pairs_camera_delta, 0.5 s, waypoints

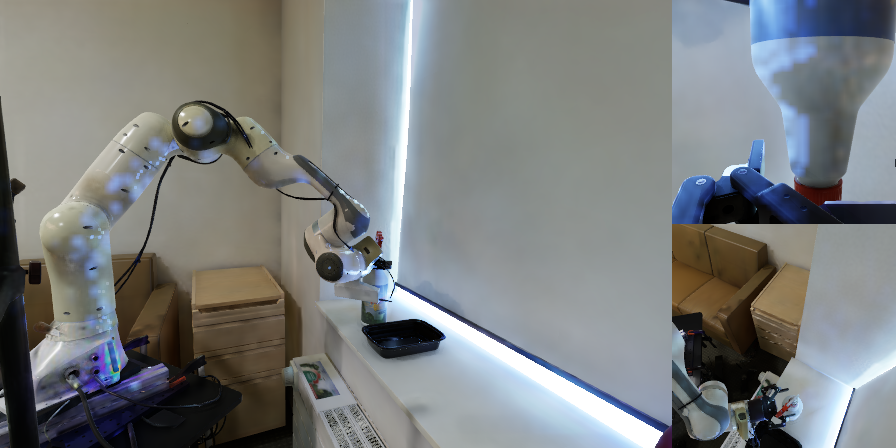R 124 125 1093, 41 7 91, -91 -8 41, 89. Camera 522, 2 -99 -13

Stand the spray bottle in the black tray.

position x=+9 y=+9 z=+8 rotation rx=+0.1 ry=+0.0 rz=-0.1 grip=+1
